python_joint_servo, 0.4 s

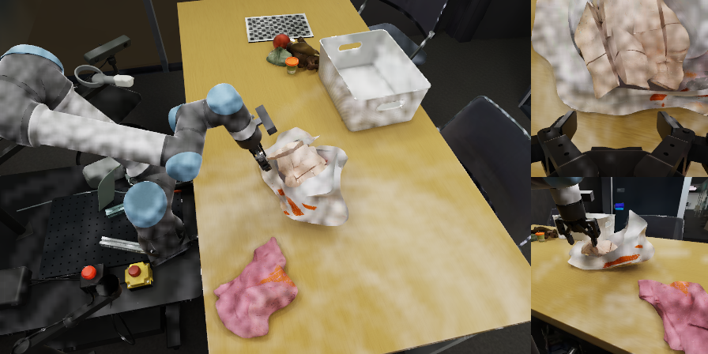R joints -214 -121 138 -126 -82 -21, 365 -46 119, 34 -7 -94, -20 -98 0, 85. Camera 6 -629 945, 32 50 -80, 84 -54 0
arm.servo_j([-3.736, -2.113, 2.410, -2.194, -1.438, -0.372])
arm.gripper.move(0.085)

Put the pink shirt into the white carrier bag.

arm.servo_j([-3.809, -2.198, 2.407, -2.093, -1.443, -0.278])
